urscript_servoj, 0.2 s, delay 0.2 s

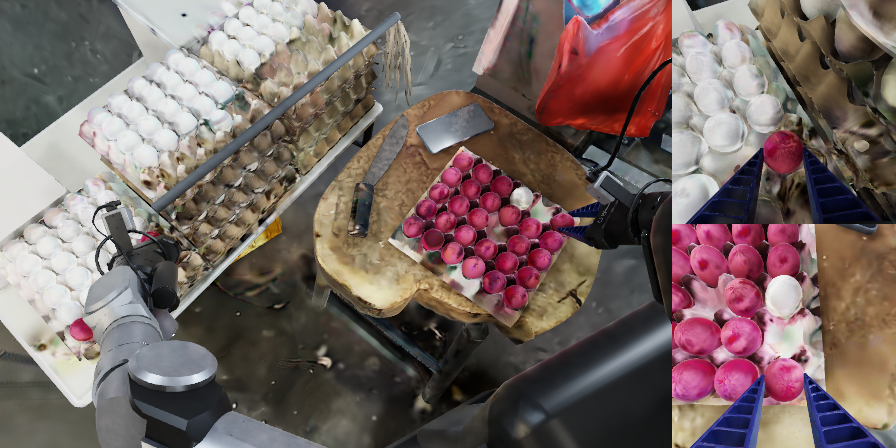R joints 33 -87 12 -132 -25 20 -53, 252 -318 166, 54 28 -80, 45 -89 0, 39. L joints -70 61 -111 -49 42 -7 11, 587 440 150, 74 -4 -68, -5 -100 0, 40. Camera 128 256 984, 36 -18 -91, -44 -90 0
servoj([0.5694, -1.5251, 0.2079, -2.3081, -0.4426, 0.3536, -0.9195]) # right
rq_move(158) # right
servoj([-1.2202, 1.0625, -1.9374, -0.8586, 0.7300, -0.1213, 0.2005]) # left
rq_move(156) # left

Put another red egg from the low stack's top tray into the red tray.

servoj([0.5578, -1.5265, 0.2159, -2.3146, -0.4457, 0.3746, -0.9202]) # right
rq_move(121) # right
servoj([-1.2380, 1.0749, -1.9552, -0.8815, 0.7393, -0.1141, 0.2045]) # left
rq_move(172) # left
